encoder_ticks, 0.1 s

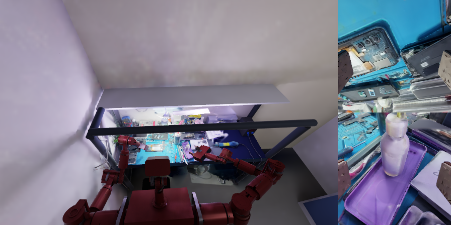R joints 10 29 5 -108 58 22 18, 485 -286 87, 62 56 -55, 67 -74 0, 74. L joints -7 97 98 68 -10 -111 9, 542 163 76, 32 -15 -94, 42 91 0, 74. Camera -62 -35 1186, 68 -4 -73, -6 -100 0
2158,2381,2102,814,2703,2298,2254,74,1972,3147,3166,2827,1936,788,2152,74

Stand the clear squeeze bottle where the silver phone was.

2158,2381,2102,814,2703,2298,2254,74,1972,3147,3166,2827,1936,788,2152,74
